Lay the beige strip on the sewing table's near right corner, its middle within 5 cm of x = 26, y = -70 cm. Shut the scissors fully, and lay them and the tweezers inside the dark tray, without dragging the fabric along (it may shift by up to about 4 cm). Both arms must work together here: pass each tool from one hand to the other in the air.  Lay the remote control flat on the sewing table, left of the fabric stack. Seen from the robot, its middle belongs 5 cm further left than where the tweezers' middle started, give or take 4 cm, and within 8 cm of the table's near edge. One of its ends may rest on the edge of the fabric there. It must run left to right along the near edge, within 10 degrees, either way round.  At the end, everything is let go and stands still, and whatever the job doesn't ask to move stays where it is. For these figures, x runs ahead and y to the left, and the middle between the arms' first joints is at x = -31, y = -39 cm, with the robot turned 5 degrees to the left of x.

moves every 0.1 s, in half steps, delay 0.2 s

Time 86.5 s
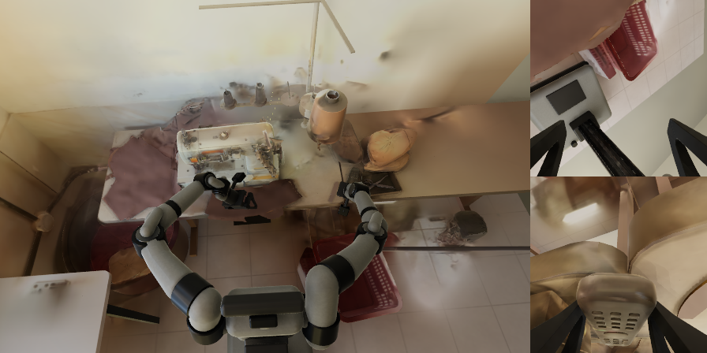C560 R592822410518590539407503536047e578725323 L479783374556583496580445476077e416706316

R475452489502500494490 L502496502
R473464484502500492490
R466470472503502488490
R446470465501500490490
R469474486502500494490
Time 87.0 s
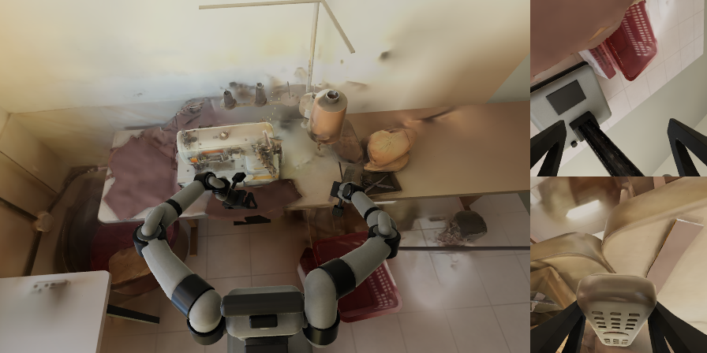C560 R584813405524589540407509535047e583716317 L479783375556583497580445476077e417704316

R469474486502500494490
R465472476503502488490 Le508488502
R442472465501500488490 Le510488503
R459478482500500494490 L502496504
R465476484502500494490 L502498504
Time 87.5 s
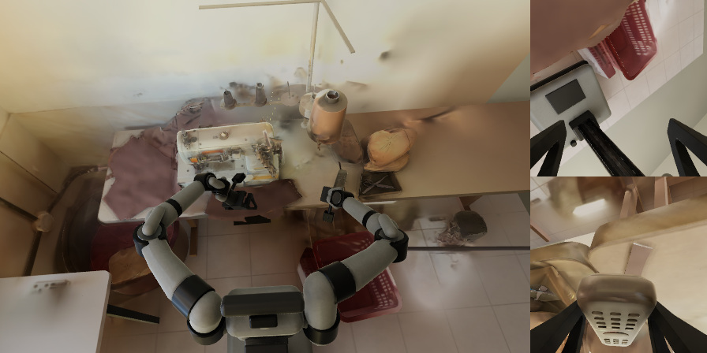C560 R572809397529586541407515534047e586710313 L479784374556583496580445476077e418703316

R461474478503500490490
R440472467501498490490
R459478480500500492490
R459480484502500492490
R449480477503500490490
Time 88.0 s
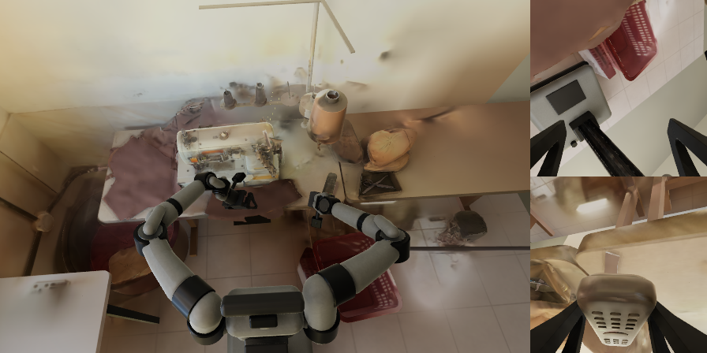C560 R560804391534585541408521533047e585707312 L480783375556583496580445476077e419702316

R434480468501496490490
R451484483500496494490
R457488488500500492490
R449492481501500488490
R431494472501498488490
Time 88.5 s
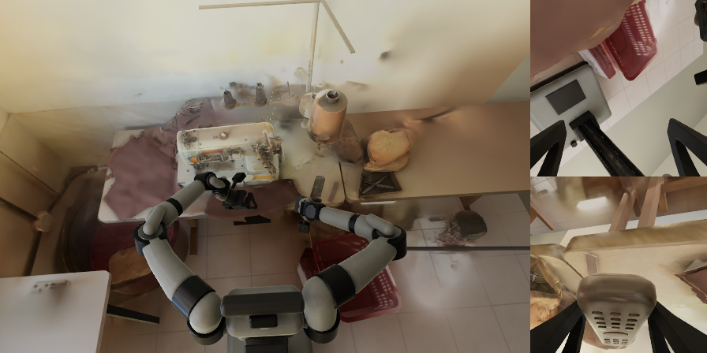C560 R548801385538582542409526531047e583706315 L480783375556583496580445476077e419702316

R419494473501496490490
R427494478503496488490
R435496478503496490490
R431498474501496490490 L504502500
R431498474501498488490 L510506503
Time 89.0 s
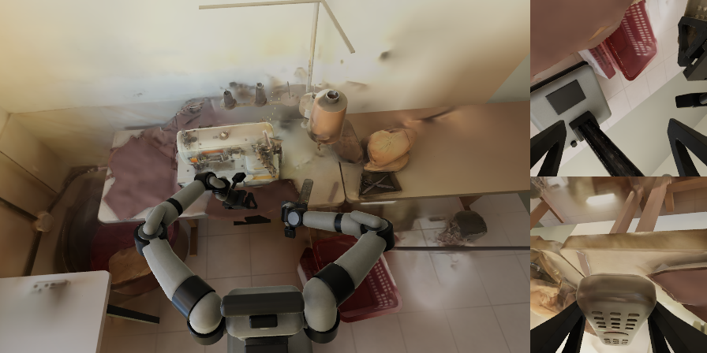C560 R533800379545578543411534531047e576709321 L480783375556583496580445476077e419702317

R441500477501496490490e442496533 L510506503
R441500477501496488490e432488532 L520514505
R439492483501498484490 L528520508
R448486495505498490490 L524518503
R447494485501496490490 L526518503
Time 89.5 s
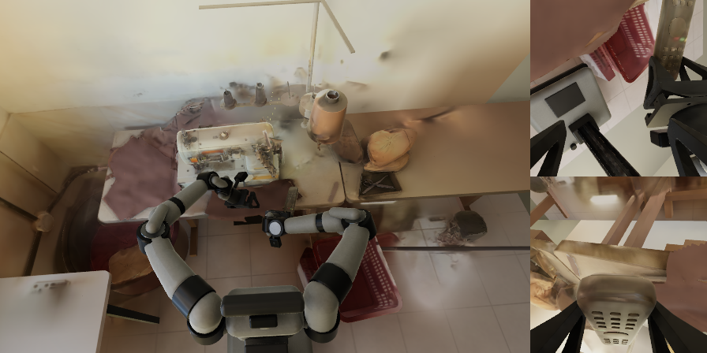C560 R518802372551574544414543528047e564711328 L483784376556583497580445476077e420703318

R451498481501500486490e421488522 L528522510
R439498479501498484490e403482521 L530530506
R435492478503494484490 L528530500
R458486496505498490490 L514520501e516506509
R472490494503498490490 L508518502e514504509
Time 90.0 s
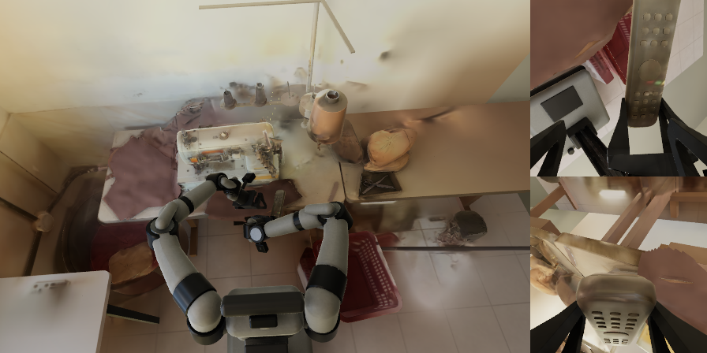C560 R504802367558568545418552526047e548711334 L490790377557582496579444476077e425707322

R480494493501500488490e442478499 L512514501
R478492495503500490490e442476497 L514512501
R468488496 L512514499
R476488503502498498490 L506514500
R486490501e464478492 L506512500
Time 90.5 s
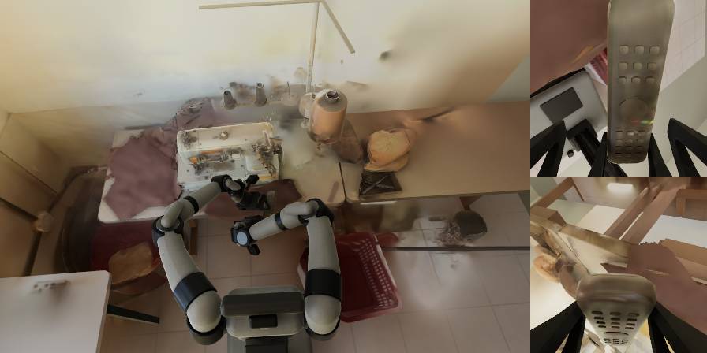C560 R497801365562563546422557525047e534707334 L492794378556583497580445476077e427709324

R488490501e459470490 L504510500
R488488505502498498490 L502508500
R490490505 L502508500
R494492504 L502508500
R492492502e463474486 L504510500
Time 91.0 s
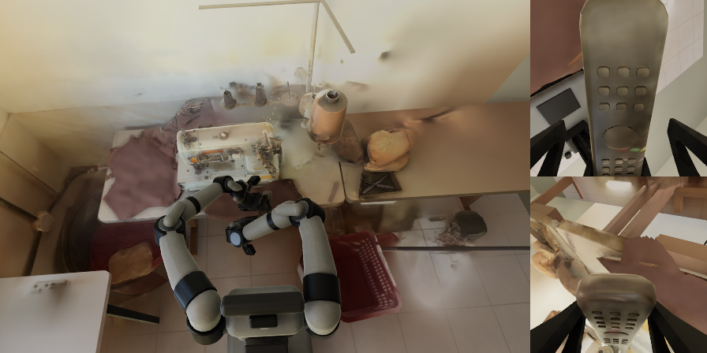C560 R493799365562563547422558525047e527703333 L494795378557582496579444476077e428711324

R490490501e455468481 L502510500
R490488507 L500508500
R496492506 L498504502
R500496504e488494495 L498504502
R500496504e490494495 L496504500
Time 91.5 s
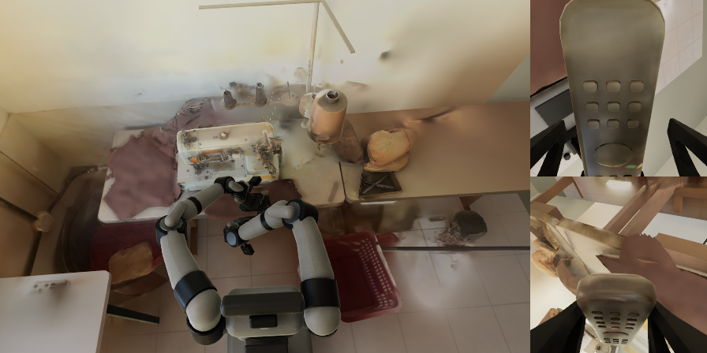C560 R491798364562563547423559524047e522700331 L495796378557582496579444477077e429711325

R500496504 L496504500
R502496504
R502496502
hold
hold
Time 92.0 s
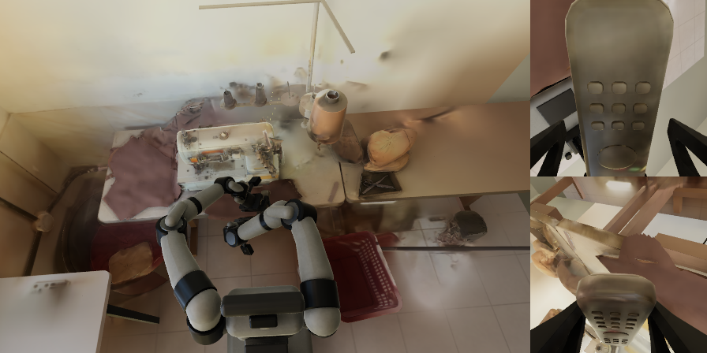C560 R491798364562563546422558524047e521699330 L495797378556582496580444476077e429712325

hold
hold
L496494500498500502460
L494490500498500502460
L496490500500500500460
L500494500500500498460
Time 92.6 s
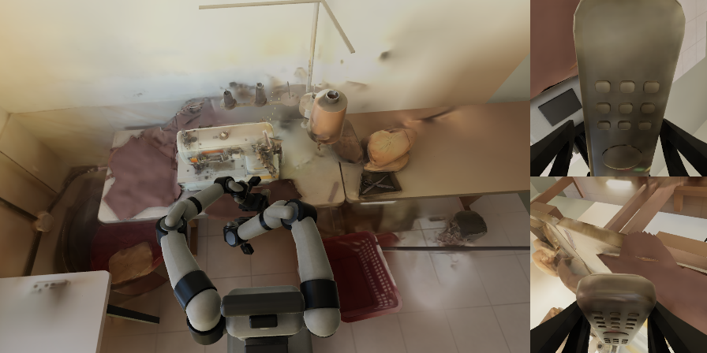C560 R491798365562563547422558525047e521699330 L494797378556583496580445477055e429712325

L498494500500500498460
L500494500500498498460
L500494500
L498494500
L500496500
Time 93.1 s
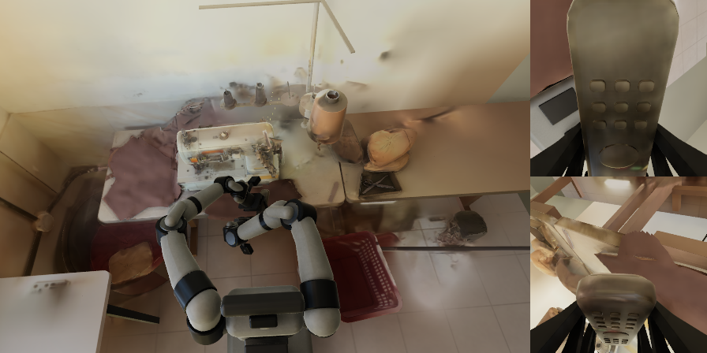C560 R491798365561563547422558524047e521698330 L494797378556583496580445477045e429711325

L500496500
R500502500500502498535 L500496500
R500502500500500498535 L502496500
R502500502500500500531
R496502498500498502510 L504502496
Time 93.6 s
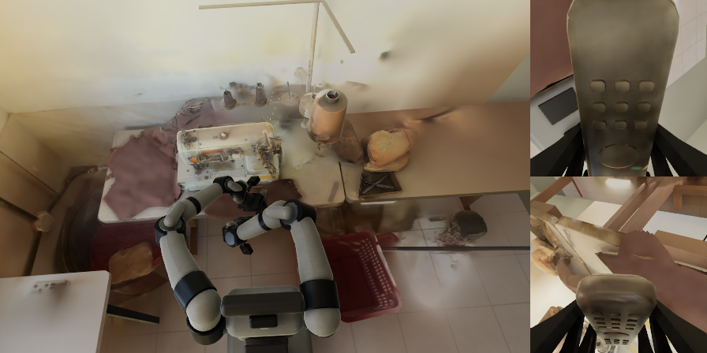C560 R491797365562562547423558525060e520698330 L493796378556583497580445477045e428711324

R496500500 L504504496
L504504498
R496500500
R496500500
R496498500500498502500 L502504500
R494490498499494510500 L506510500
R490482497497490518500e503454482 L510514503
R510464497501490522500e525432475 L512520503
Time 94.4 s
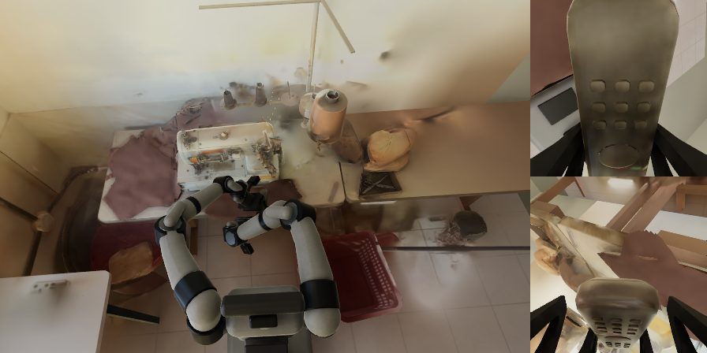C560 R491798364562563547422558525080e521697330 L494796378556583496580445477045e428711325

R533450492505492522500 L510524505
R557454485505498518500 L490520503502506504490
R563454490507502516500 L472514500504510506490
R557462489507502514500 L466506500502510504490
R545468491507500514500 L446500499504514506490
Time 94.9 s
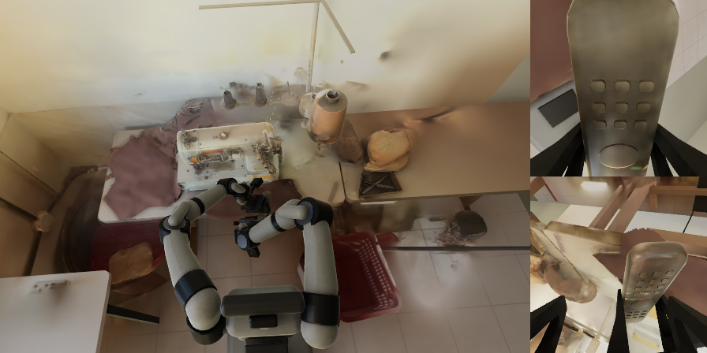C560 R496790360547573550412543519080e531684325 L495801378555583495580446475045e430714326

R539470492507500514500 L426498500505518510490
R539472490505500512500 L414494501507518510490
R524482497504500508500 L446494499504510506490
R518484501504500508500e539492486 L448496495502512506490
R518484499505498512500e545494483 L438498493504518508490
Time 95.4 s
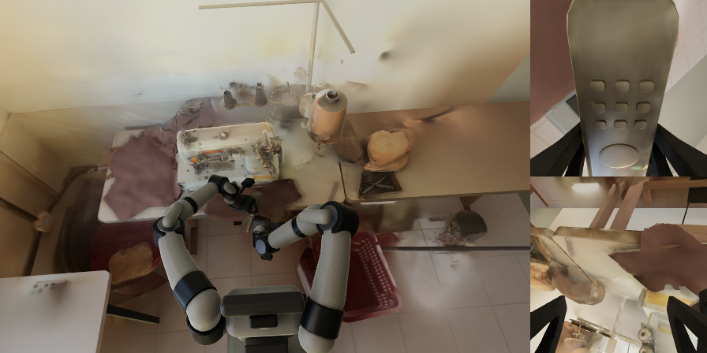C560 R507783356539576553408533522080e543676317 L481801378549587493579452462045e427711324

R524484493505500514500 L418498493505520512490
R518490495503502510500 L438496496504512508490
R504492502 L444498499502514506490
R500496504 L438502500504518508490
R498498504 L422504504505520510490
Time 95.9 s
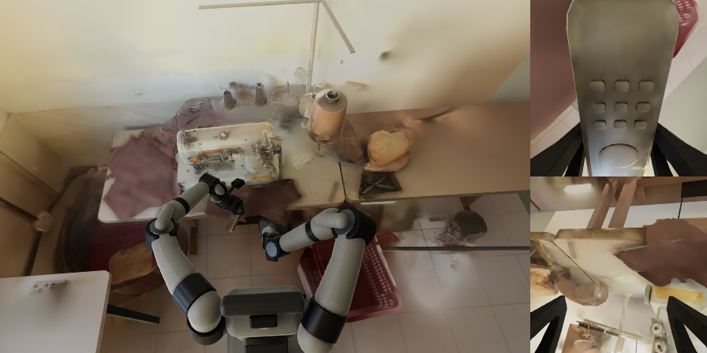C560 R512781355533577554406525523080e551674313 L467801377543590489576458450045e423707321

R496498504 L439500509506512508490
R496498502 L439502513506510508490
L435508514506516508490e488502493
Re512508503 L421512514507520510490e486504491
Re514508505 L445508509504510504490
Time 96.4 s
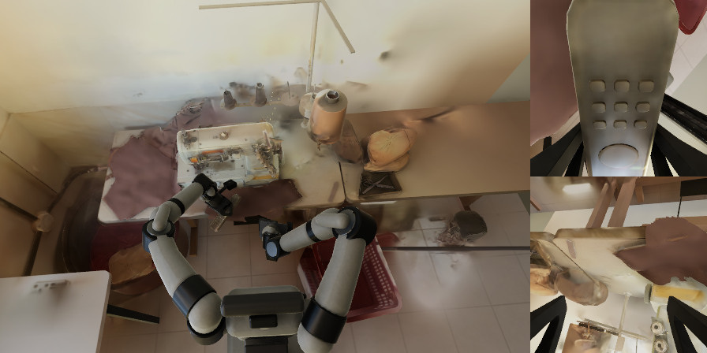C560 R512780355533577555406524523080e552674313 L453803377534593486570465437045e422705319

L444508505504512506490
R504502496 L433510510506520508490
R502502498 L423512510505520510490
L417510511505518512490
L421514510505522512490
